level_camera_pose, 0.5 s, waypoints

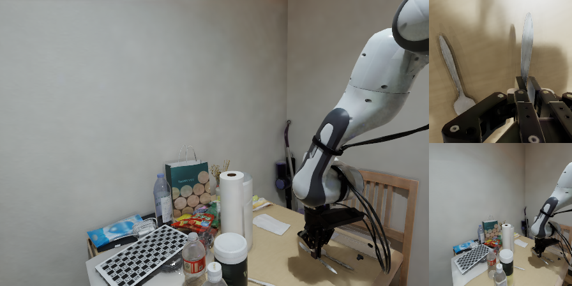R 315 476 624, 1 100 -2, -95 0 -32, 10. Camera 539, -1 15 99, 100 4 0
R579619406501600498405500468010

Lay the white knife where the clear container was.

R565622396500600499415500447000
